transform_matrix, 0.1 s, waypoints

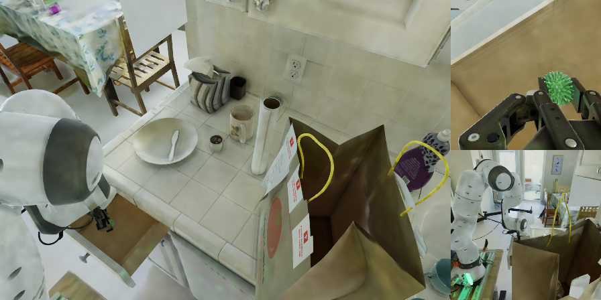R 302 284 -133, -2 -11 -99, 53 84 -10, 29. Camera 138 -263 756, 55 33 -76, 52 -85 1
matrix: -0.847 0.532 -0.024 0.302 0.531 0.841 -0.107 0.284 -0.037 -0.103 -0.994 -0.133; gripper: 0.029

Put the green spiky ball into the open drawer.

matrix: -0.847 0.532 -0.008 0.302 0.530 0.842 -0.104 0.290 -0.048 -0.092 -0.995 -0.158; gripper: 0.000
